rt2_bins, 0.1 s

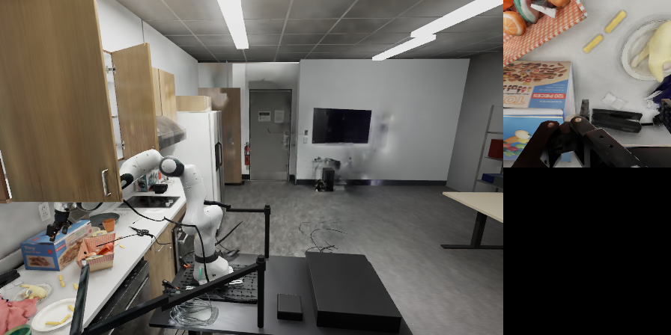R 686 180 263, 37 2 -93, -4 100 0, 70. Camera -377 1211 887, 9 -97 -23, -100 -10 0

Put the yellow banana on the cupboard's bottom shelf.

0 129 131 117 128 129 128 52
